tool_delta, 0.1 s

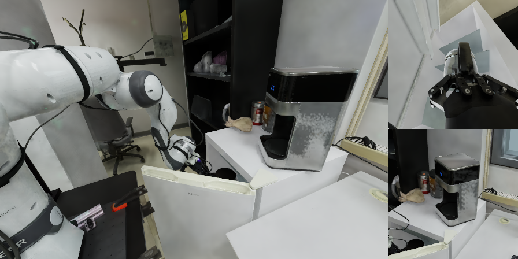R 53 646 687, 62 77 -11, 15 1 99, 29. Camera 416, -3 42 91, 100 7 0

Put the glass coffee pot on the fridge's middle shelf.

R479510534494503493471
